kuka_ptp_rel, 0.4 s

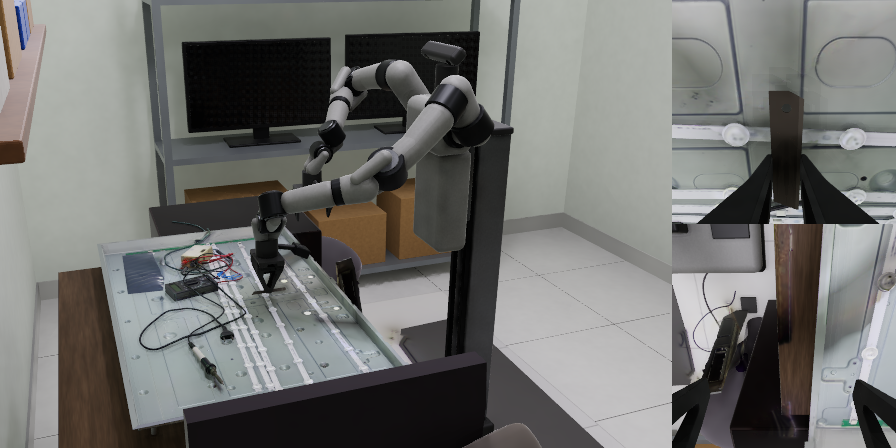R joints -53 73 -75 -141 -7 59 -57, 300 -190 162, -1 -1 -100, 100 -3 -1, 89. L joints -51 11 -47 -52 -67 -62 -59, 509 79 81, 1 1 -100, -1 100 1, 17. Camera 912 1701 859, -32 -88 -34, -94 34 0

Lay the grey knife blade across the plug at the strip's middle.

L: PTP_REL {A1 0.30, A2 -0.18, A3 0.18, A4 0.26, A5 -1.01, A6 0.22, A7 0.42}
L: GRIP(14.6)
